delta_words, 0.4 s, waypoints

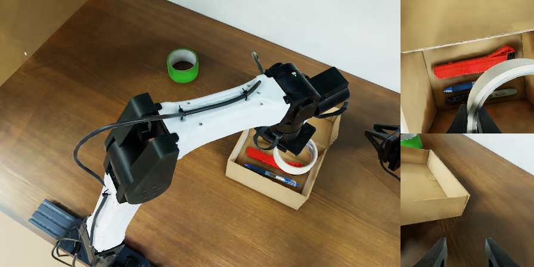R 412 709 382, -55 37 75, 83 14 54, 33. L 174 662 335, 13 97 19, 80 1 -61, 9. Camera 811, 0 88 47, 100 0 0

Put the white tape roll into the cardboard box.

R tipaway 0 open 1 L right 3 down 40 away 1 tipright 1 close 9
